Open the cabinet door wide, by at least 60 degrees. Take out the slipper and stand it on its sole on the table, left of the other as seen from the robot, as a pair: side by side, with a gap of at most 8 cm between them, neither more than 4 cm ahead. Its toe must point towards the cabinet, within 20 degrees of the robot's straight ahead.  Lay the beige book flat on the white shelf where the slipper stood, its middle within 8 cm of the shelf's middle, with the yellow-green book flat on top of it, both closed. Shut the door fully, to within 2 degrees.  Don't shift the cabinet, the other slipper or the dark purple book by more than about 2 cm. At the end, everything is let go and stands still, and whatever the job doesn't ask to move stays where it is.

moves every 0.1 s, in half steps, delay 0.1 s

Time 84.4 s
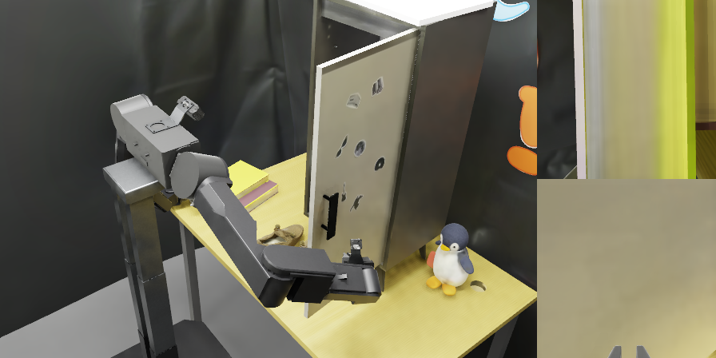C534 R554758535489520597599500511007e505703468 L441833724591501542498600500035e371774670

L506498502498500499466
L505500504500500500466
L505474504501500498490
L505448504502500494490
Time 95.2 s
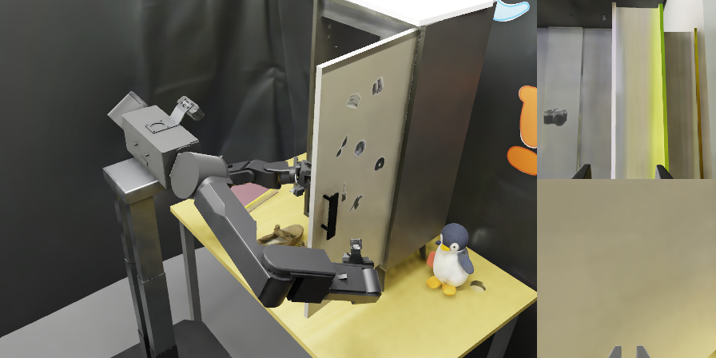C534 R554758535489520597599500511007e505703468 L547747619600501507499600499025e440770660

L521506485501506506490e525476513
L518504489505506504500
L515506493502504504500
L514510495501504506500
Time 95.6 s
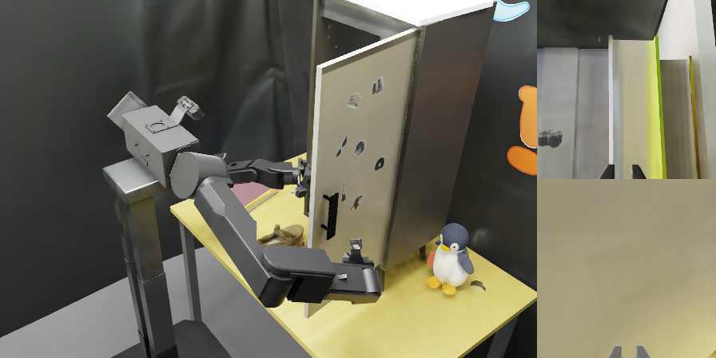C534 R554758535489520597599500511007e505703468 L550747615600503502497600499008e443768661

L512506494502504504500
L512504497502502504500
L514506495502504504500
L510506500e512482514
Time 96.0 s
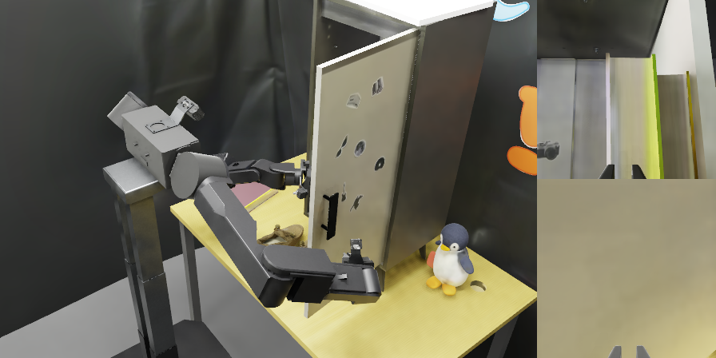C534 R554758535489520597599500511007e505703468 L551747613600504498496600499008e445766660

L505506506e508484516
L503506512
L503512517
L503512517
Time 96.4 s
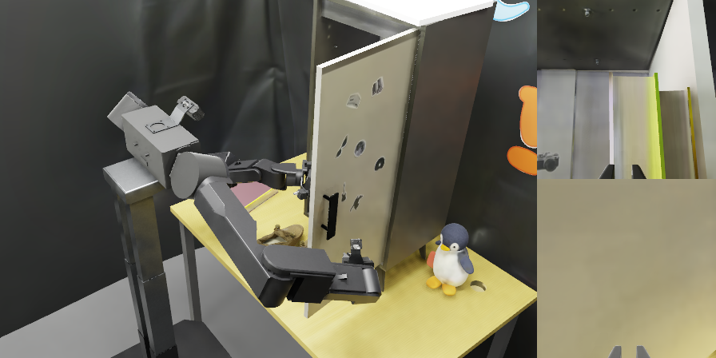C534 R554758535489520597599500511007e505703468 L552747611600505496495600499008e447765661

L503512517
L501510516
L501508516
L500506510
L500504503
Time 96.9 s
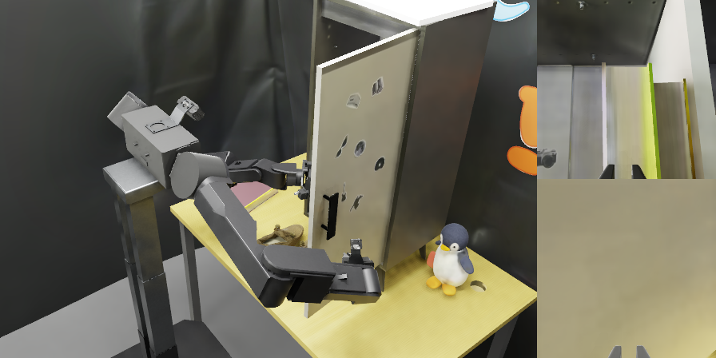C534 R554758535489520597599500511007e505703468 L552748612600505497495600500008e447765662

hold
hold
L506500526
L509500551
L522500565
